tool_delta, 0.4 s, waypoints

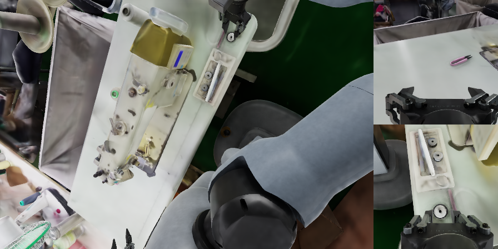R -124 713 158, -24 91 -34, -82 0 57, 34. L -560 632 -645, -56 60 57, 72 0 70, 103. Camera 743, -36 91 -19, 93 36 0

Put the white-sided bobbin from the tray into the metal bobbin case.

R511500478501500500523
